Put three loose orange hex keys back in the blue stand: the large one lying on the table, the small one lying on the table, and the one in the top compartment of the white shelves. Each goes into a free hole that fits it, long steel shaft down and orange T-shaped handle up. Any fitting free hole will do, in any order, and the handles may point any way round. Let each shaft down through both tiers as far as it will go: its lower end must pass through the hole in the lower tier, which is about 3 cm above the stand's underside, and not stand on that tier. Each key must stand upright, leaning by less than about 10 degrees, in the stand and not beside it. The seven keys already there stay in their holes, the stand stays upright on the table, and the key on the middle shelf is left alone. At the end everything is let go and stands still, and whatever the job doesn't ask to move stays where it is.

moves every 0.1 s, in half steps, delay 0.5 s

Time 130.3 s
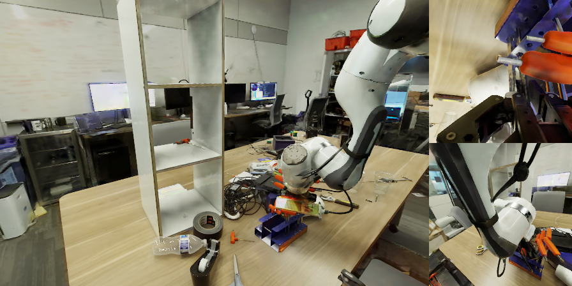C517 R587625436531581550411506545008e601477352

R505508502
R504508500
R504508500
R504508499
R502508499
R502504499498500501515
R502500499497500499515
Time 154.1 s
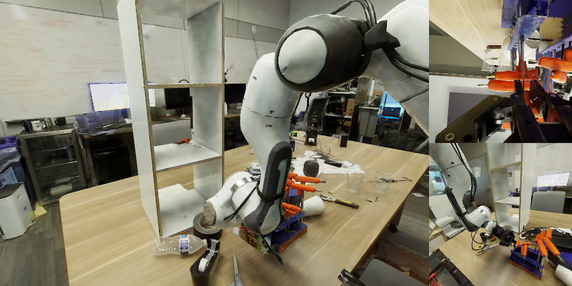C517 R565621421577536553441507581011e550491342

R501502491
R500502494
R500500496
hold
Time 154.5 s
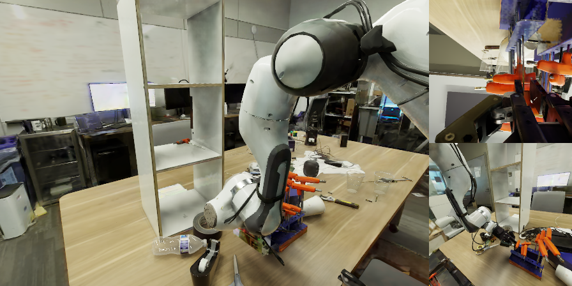C517 R565622421576535554440507580011e549492341

hold
hold
hold
R499502498
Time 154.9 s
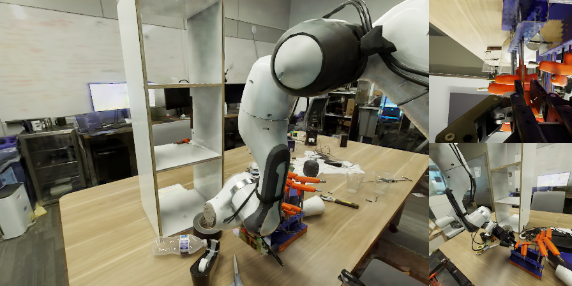C517 R565622421577536553442506581011e548492341

R500504500
R501504502
R501504502
R501504504
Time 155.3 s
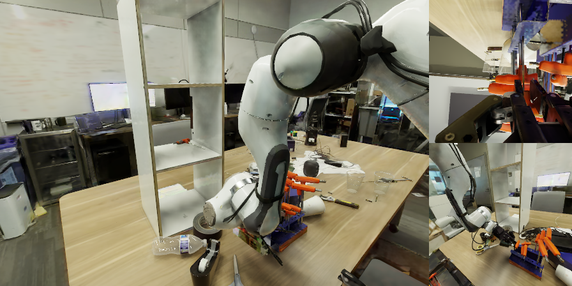C517 R565622421577536552442507581011e548492341

R501506504
R501510504e485510493
R501514504e482514492
R501512504
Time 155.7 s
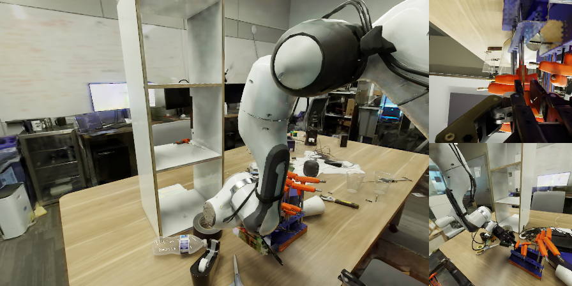C517 R565622421577536552442507581011e548493341

R501508504
R501504504
R501502504
hold
hold
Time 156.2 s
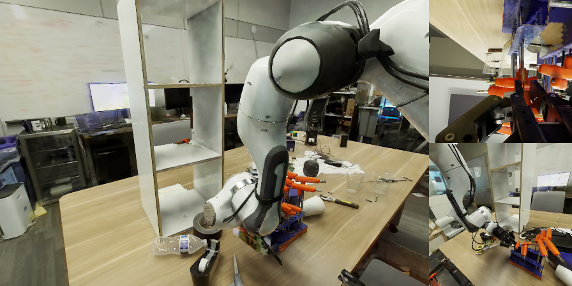C517 R565623421577537552442508581011e547493340

hold
hold
hold
hold
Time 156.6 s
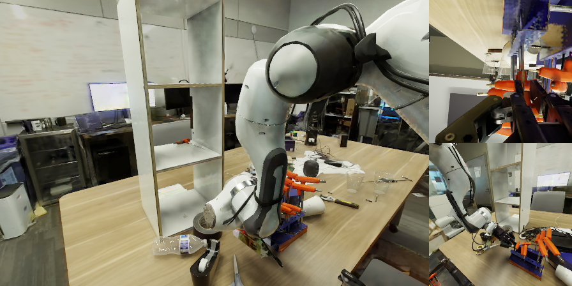C517 R565624421577536552442508581011e546494340

R503502501497500503490
R505504502494500507490
R505510502494500507490
R507512502496500506490
R506512500
R504516499e492508496
R503518497e487512494
R503518497
R500518496
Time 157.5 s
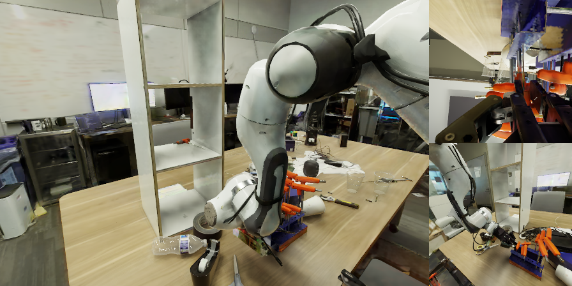C517 R565625422577538552442507581011e546494340

R500520496
R501518497
R501520497
R501520497e479522491
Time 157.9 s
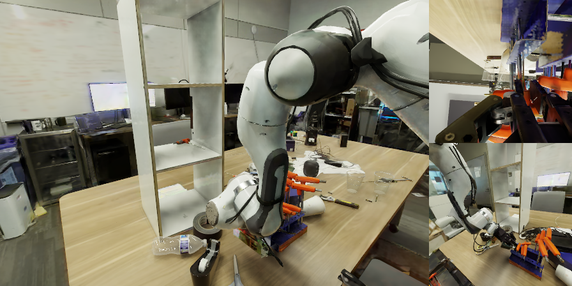C517 R566627422576540551442507581011e546495340

R501516497e478518487
R499512498
R499512498
R499512498
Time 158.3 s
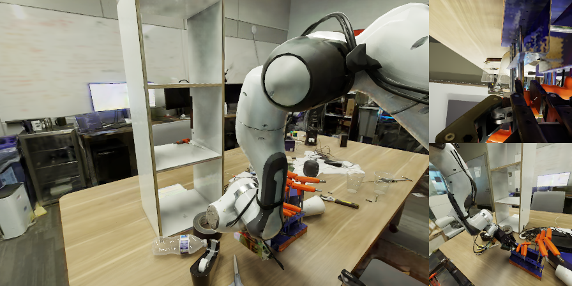C517 R566630421576540551441509580011e544497340

R501514497
R502512499e482516487
R501512497e480516486
R501510497
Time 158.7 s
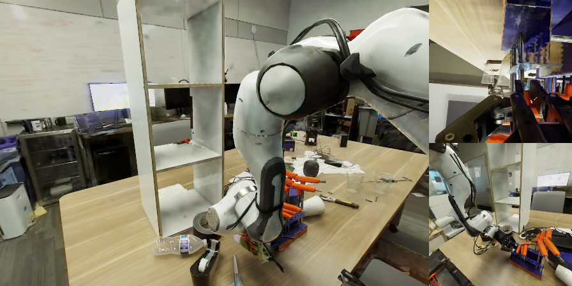C517 R566632421576540551441508580011e542499339

R501510497
R501510497
R502506499
R502504499
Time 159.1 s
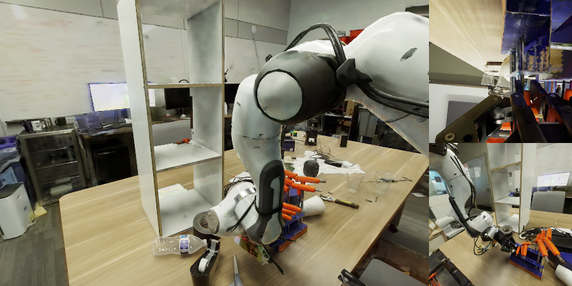C517 R566634421576541551441508581011e541500339

hold
R501502497
R501502497
hold
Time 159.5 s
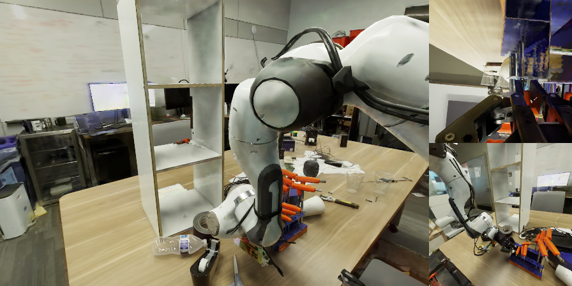C517 R566635421576540552441508580011e539502337

R501500497500502500514
R501500497500500500512
R501500497500500500512
hold
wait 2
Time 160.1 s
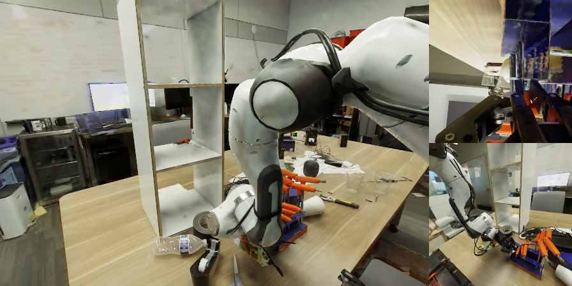C517 R566635421576540551441508581011e539502338

hold
hold
R477486485
R455474470
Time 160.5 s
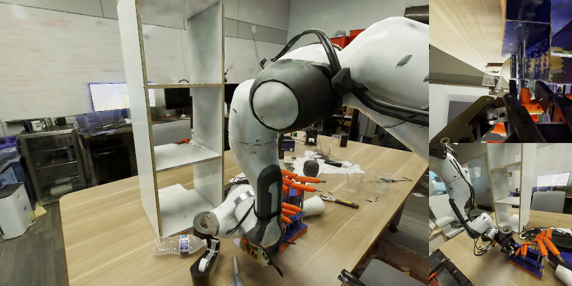C517 R566635421576540551442508581023e539502337

R455474470
R453442464
R457412465e510438452
R470376471e529410446
R483346472
R499376475495502498500
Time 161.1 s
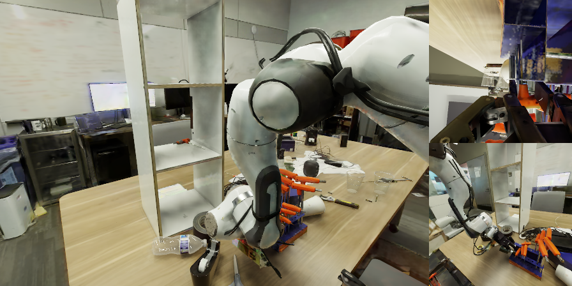C517 R563635419575541552441507580023e538502336

R511416477493502498500
R518456479492502496500
R519478482493502494500
R516486486493502494500
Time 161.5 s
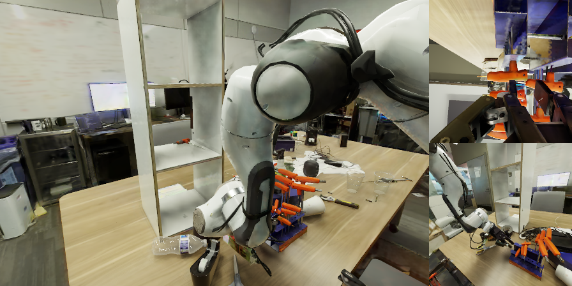C517 R555625417575539553441505580023e538497330

R513486489495502493500
R507486491
R502488495
R500492494
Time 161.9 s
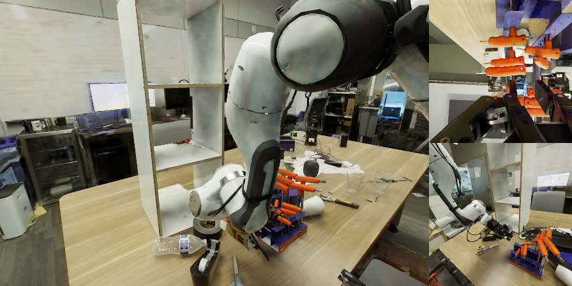C517 R554614415575541552441504581023e542487326

R499496496
hold
hold
hold
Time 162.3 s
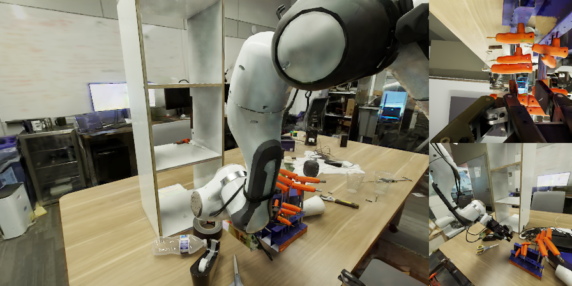C517 R556613415576539551442507581023e543487326

hold
hold
hold
hold
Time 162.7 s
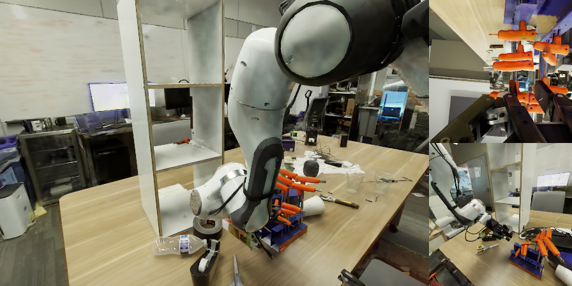C517 R556612414576539551442508581023e543486326

hold
hold
hold
hold
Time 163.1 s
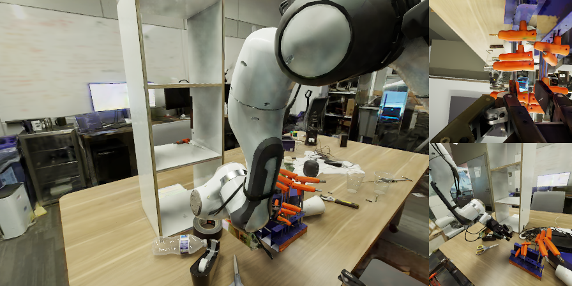C517 R556612414576539551442508581023e543486326

hold
hold
hold
hold
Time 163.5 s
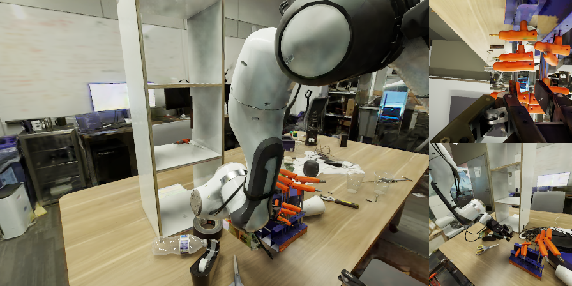C517 R556612414577539551442508581023e543486326

done
